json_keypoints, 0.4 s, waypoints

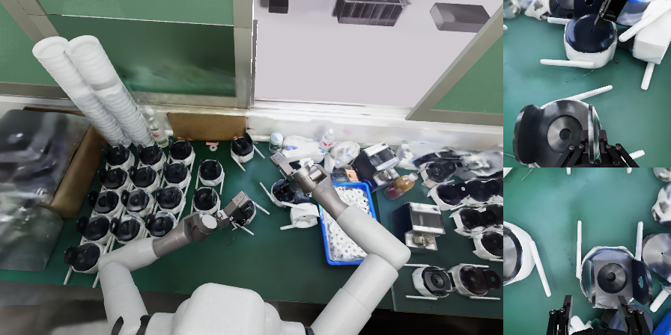R 534 -172 155, 24 19 -95, 63 -78 0, 56. L 426 -17 120, 45 -56 -70, -77 -64 2, 12. Camera 79 -39 1172, 48 1 -88, 6 -100 2
{"right": {"points": [505.0, -195.4, 269.0, 510.2, -142.7, 154.8, 558.3, -201.7, 155.1]}, "left": {"points": [372.0, 49.5, 203.3, 413.6, -27.7, 119.8, 438.4, -6.9, 119.2]}}

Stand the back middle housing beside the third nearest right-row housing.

{"right": {"points": [504.4, -195.7, 268.3, 509.4, -142.9, 154.2, 557.2, -201.6, 154.2]}, "left": {"points": [355.7, 116.9, 251.1, 380.6, 33.5, 167.9, 399.0, 41.4, 167.9]}}
